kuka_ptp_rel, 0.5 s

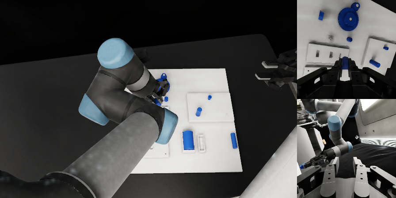R joints -230 -48 80 -12 -51 92, 479 -372 262, 0 97 26, 26 -25 93, 30. L joints -218 -65 106 -145 -107 -43, 535 -93 99, 0 -37 -93, 5 -93 37, 11. Camera 116 16 900, 47 -9 -88, -20 -98 0

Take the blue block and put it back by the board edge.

L: PTP_REL {A1 9.19, A2 -0.62, A3 7.58, A4 -27.31, A5 -24.98, A6 -14.35}
L: GRIP(0.2)
